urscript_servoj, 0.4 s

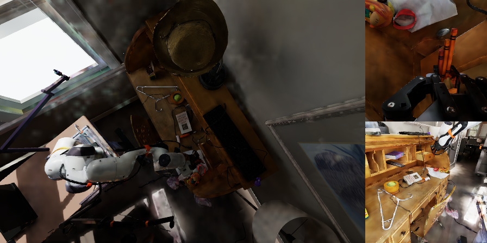R joints -51 36 8 -91 -24 163 32, 605 -581 262, 38 -48 -79, 84 54 7, 20. Camera 595 -426 1302, 10 12 -99, 74 -67 0
servoj([-0.8869, 0.6313, 0.1331, -1.5860, -0.4149, 2.8520, 0.5670])
rq_move(196)

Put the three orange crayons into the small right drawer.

servoj([-0.6343, 0.6931, -0.1905, -1.5455, -0.5460, 3.2156, 0.8206])
rq_move(254)
